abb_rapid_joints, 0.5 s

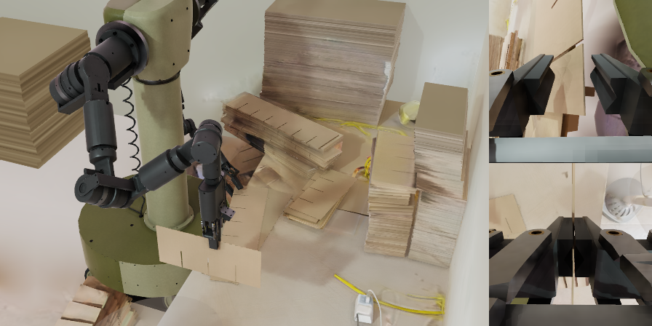R joints -55 47 84 -101 51 128 15, 404 -480 350, 0 0 -100, 0 -100 0, 1. L joints -50 -103 102 -59 26 -36 75, 211 174 8, 77 -44 -47, -57 -12 -82, 34. Camera 873 -1534 1388, -28 78 -56, 94 34 0
T_ROB_R: MoveAbsJ [-54.6,47.2,84.4,-100.6,50.9,128.4,14.6], vmax, fine, tool0;
T_ROB_R: g_MoveTo 1.3;
T_ROB_L: MoveAbsJ [-49.9,-102.8,102.5,-59.0,26.2,-36.2,75.4], vmax, fine, tool0;
T_ROB_L: g_MoveTo 33.5;

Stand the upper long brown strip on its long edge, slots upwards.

T_ROB_R: g_MoveTo 0.0;
T_ROB_L: MoveAbsJ [-50.4,-101.8,105.5,-60.0,21.7,-34.2,78.1], vmax, fine, tool0;
T_ROB_L: g_MoveTo 35.0;
